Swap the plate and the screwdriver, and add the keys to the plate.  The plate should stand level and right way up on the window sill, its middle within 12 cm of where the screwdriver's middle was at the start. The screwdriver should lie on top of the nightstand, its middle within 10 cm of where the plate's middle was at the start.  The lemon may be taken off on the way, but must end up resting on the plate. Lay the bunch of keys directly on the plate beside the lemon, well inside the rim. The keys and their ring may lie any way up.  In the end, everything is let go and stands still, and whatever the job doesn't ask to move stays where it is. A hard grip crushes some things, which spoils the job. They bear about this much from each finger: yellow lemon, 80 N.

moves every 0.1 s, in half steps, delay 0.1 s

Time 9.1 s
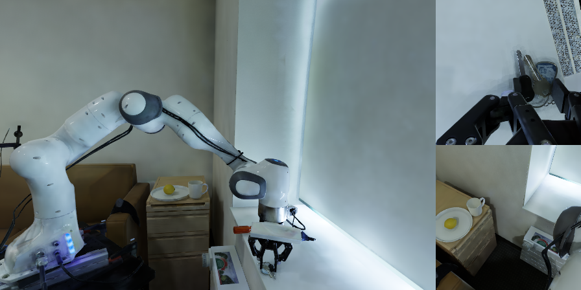C508 R542625406496600499403497524040e441500427

R495382507
R468364543
R440362577
R406396614498504502490
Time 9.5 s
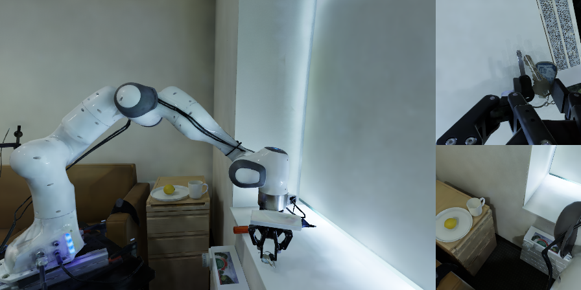C508 R541612409498600500403498524040e436492428

R381430638
R370458644498506502490
R371470641498506498490
R377474631497506495490
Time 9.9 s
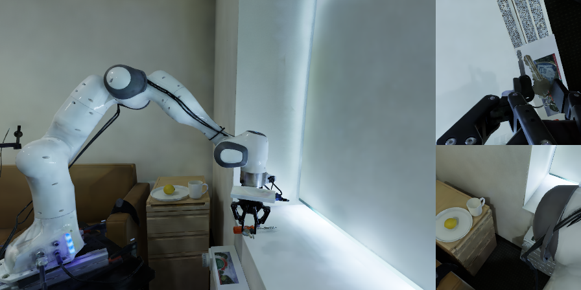C508 R524605432495600500403495525040e425479435

R381470626497506493490
R385466627499508494490
R389464629501508494490
R393464632501508494490
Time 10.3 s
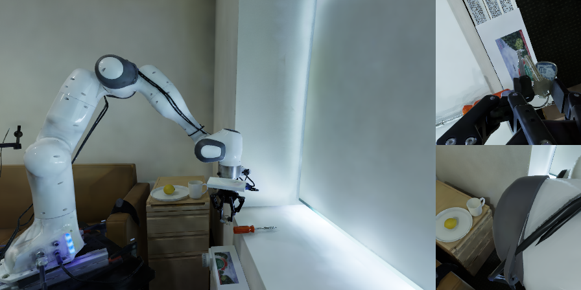C508 R503604456495600499404496527040e412469440

R397464633501508492490
R402466636501508492490
R406468636501508492490
R412470639501508492490
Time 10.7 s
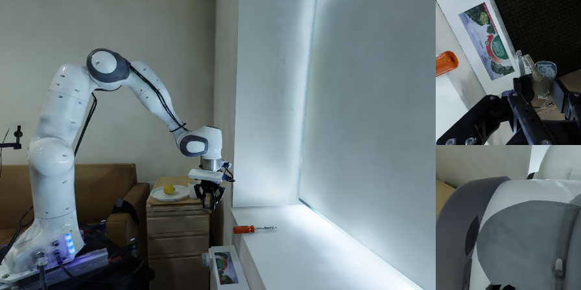C508 R488603475496600499404497528040e403465442

R417470642501508492490
R425472648503510494490
R430474650503510494490
R440478654505510493490
